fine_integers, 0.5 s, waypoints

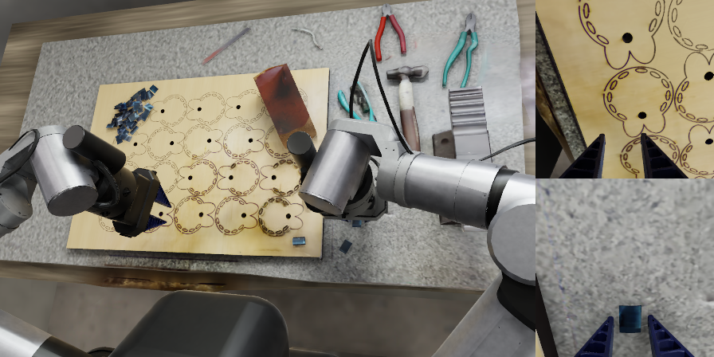R 320 -124 12, 1 1 -100, 1 -100 -1, 29. L 301 241 108, 0 1 -100, 99 -17 0, 30. Camera 143 -203 870, 28 29 -92, 8 -96 -27
31988,-12409,1236,-31336,-88,-148,2865,30071,24056,10779,-24017,-20181,-109,2990

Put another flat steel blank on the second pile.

31876,-12424,1817,-31408,-68,6,0,30075,24031,10779,-24016,-20185,-108,2980
